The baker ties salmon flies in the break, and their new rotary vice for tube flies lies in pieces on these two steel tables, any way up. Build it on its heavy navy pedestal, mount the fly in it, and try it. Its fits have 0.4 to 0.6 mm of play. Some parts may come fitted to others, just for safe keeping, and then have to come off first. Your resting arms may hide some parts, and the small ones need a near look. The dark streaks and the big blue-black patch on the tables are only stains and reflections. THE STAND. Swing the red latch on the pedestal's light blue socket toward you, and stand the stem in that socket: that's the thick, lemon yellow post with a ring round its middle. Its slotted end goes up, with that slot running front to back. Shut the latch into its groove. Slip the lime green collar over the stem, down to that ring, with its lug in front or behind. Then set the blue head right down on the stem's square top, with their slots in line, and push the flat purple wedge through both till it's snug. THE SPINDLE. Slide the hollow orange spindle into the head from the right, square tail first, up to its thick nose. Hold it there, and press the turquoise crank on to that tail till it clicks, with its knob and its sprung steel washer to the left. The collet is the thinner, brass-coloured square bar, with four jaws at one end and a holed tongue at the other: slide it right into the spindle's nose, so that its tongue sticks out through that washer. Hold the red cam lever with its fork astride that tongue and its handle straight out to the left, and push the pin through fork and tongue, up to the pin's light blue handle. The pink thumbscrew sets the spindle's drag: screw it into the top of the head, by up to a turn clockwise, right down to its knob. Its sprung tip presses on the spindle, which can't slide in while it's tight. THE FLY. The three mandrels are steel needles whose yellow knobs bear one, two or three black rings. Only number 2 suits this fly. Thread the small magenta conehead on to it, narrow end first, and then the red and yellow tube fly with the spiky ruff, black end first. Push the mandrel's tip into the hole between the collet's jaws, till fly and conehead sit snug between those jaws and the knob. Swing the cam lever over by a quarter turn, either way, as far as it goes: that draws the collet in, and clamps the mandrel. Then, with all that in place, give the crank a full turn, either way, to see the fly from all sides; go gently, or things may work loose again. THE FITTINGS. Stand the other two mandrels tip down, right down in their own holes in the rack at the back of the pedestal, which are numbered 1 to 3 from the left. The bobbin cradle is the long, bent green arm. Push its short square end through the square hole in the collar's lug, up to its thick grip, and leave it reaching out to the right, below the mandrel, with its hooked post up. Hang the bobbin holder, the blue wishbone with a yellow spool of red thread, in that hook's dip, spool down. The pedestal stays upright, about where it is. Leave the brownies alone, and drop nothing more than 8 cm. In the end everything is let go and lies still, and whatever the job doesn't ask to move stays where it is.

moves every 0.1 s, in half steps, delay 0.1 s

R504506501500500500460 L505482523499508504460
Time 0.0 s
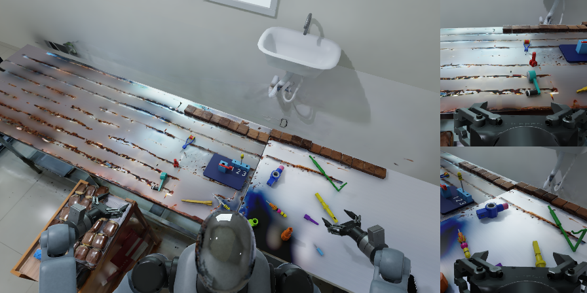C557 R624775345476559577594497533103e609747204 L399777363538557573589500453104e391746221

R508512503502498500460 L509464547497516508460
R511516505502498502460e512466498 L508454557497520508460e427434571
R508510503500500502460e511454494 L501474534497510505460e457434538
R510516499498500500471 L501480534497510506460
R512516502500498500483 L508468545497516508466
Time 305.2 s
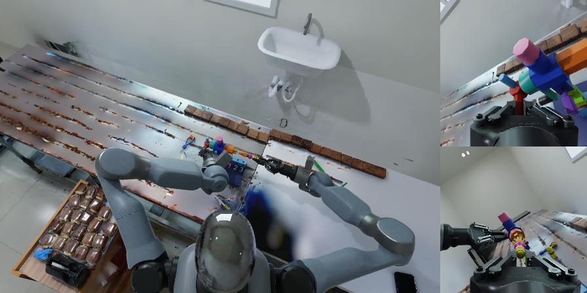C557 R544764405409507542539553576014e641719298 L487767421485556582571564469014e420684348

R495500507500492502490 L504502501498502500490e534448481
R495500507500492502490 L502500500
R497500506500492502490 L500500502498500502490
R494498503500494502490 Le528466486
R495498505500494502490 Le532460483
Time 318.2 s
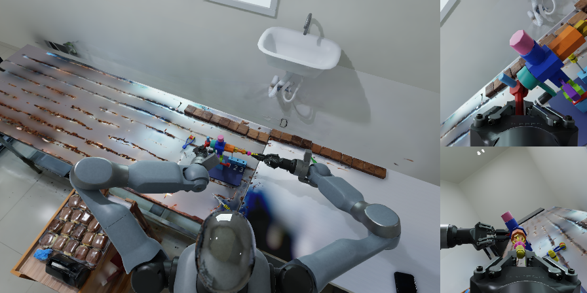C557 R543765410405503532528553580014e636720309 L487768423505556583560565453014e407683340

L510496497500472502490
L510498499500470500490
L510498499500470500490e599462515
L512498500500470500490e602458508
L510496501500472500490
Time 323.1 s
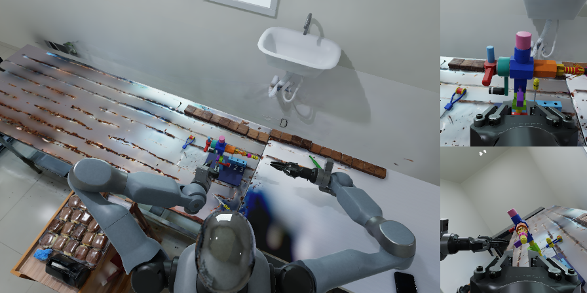C557 R564765398405503531528554580024e641720295 L501771406528550582595498468025e403685338

R503498494 L505512503
R503498494 L501510506499500496500
R503496495 L505506503
R500496498
hold
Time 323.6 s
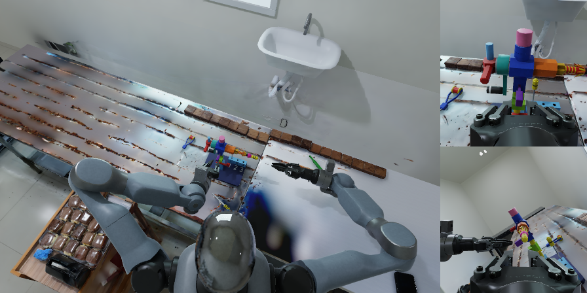C557 R565765397405503531528554580024e642720294 L501773407531549581594495467025e403687340

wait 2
L505508507506504503500
L508514515511508509500
L504522518505504507500
L503514520
L502508518
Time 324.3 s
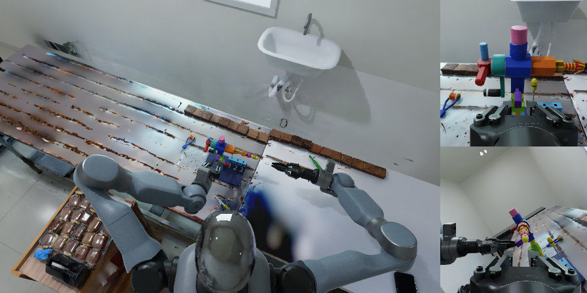C557 R565765397405503531527553580024e642720294 L503776410532547583593500464025e406687342

L504508514
L503506510
L503506510
L503504510
L503504510
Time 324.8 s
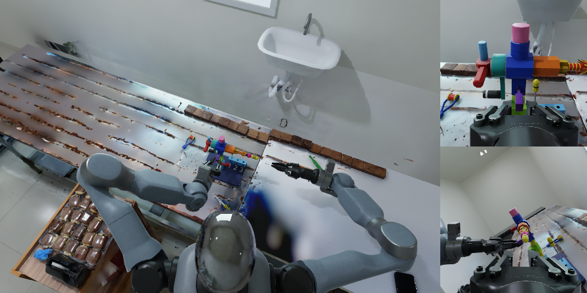C557 R565765397405503531527553580024e642720294 L504777413532547583593500464025e408688344

L503504508
L503504504500500500475
L502500502500500500475
L500498500500500500484
L500498500500500500488
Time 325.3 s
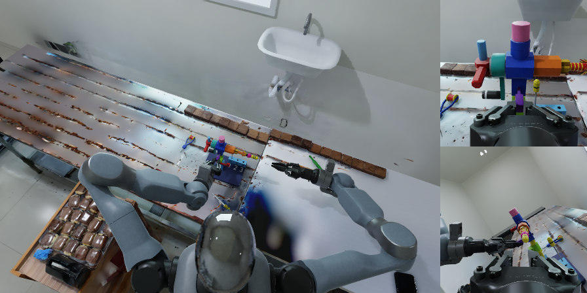C557 R565765397405503531527553580024e642720294 L504778414531547583593500464013e408689344

L500500500500500500488
L500498500500500500488
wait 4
L501500504
L503500506496500501490
L503500508494500499490
L503500508
L501500506
L501500504
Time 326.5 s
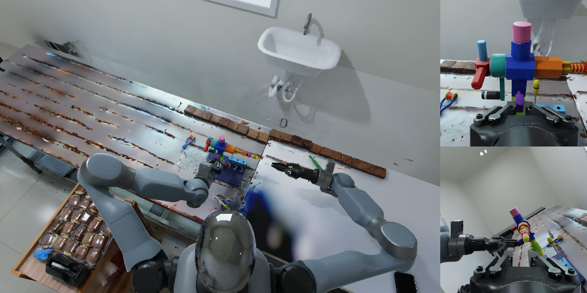C557 R565765397405503531527553580024e642720294 L505778415532549581593499464013e408689344

L501500504
L501500504
L501500504
L501500504
L501500504
L501500504
L501500504
L501500504
L501500504
L501500504
L501500504
L501500506
L503500510
L503500510
L503500508
L501500508
L501500508
L501500506
L501500506
L501500506
L501500506
L501500506
L501500506
L501500506
L501500506
L501500506
L503500508
L503500510
L503500510
L503500508
L501502508500502500514
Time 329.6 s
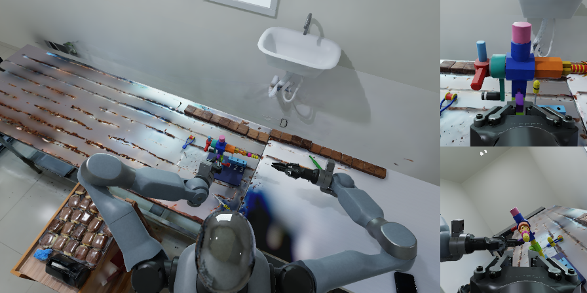C557 R565764397405503531527553580024e642720294 L505778416532549581593499464013e408689344

L501502508500502500512
L501500506500500500510
hold
hold
hold
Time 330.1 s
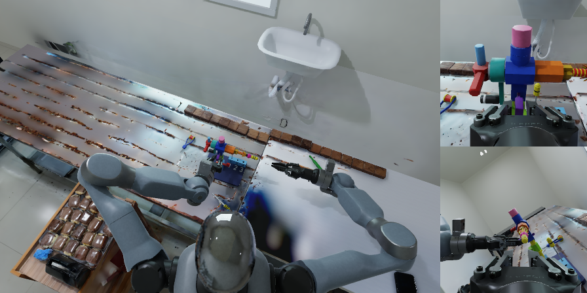C557 R565764397405503531527553580024e642720294 L505778417532549581593499464024e407688343

hold
L490488475
L481474450
L485474452
L494502469502500500530
L493524481504500499530
L499554492504502497521
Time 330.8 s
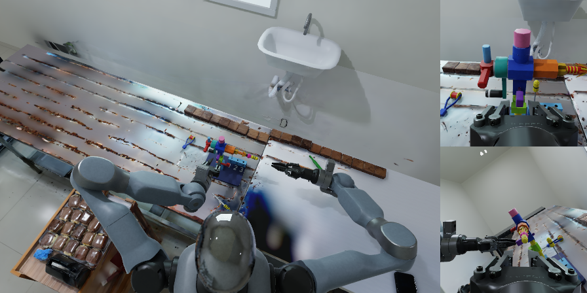C557 R565764397405503531527553580024e642720294 L502775409532548582593499465040e405688341

L503570506504502497506
L502578512504500497500
L501548510e506548527
L499548510e499554522
L504546514504500497500
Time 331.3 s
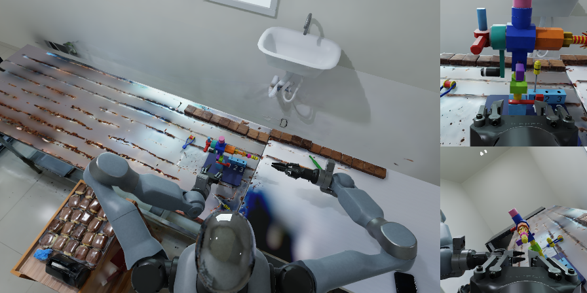C557 R565764397405503531527553580024e642720294 L503789410534545583593498463053e409697349

L500552512
L501542508504500499500
L501530510e491554507
L501522504e478550499
L499514508
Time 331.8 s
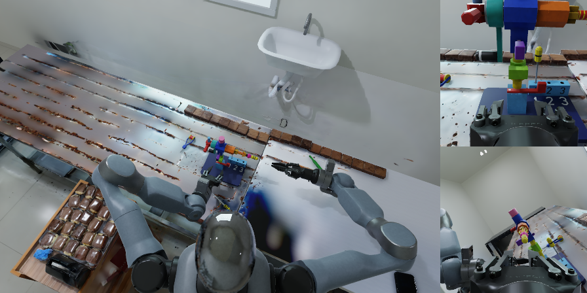C557 R565764397405503531527553580024e642720294 L504799412534542584593498463053e410708353

L506510511
L504510512
L503508508e490528497
L505506507502500498500e485532496
L501508508
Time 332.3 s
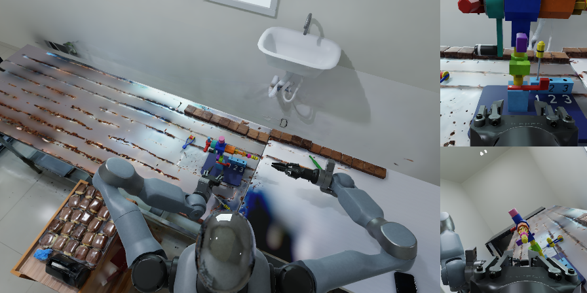C557 R565764397405503531527553580024e642720294 L504803414534542584593498463053e408714353

L501506508
L503504508
L505502505
L505498503e492514497
L504496501e492514497
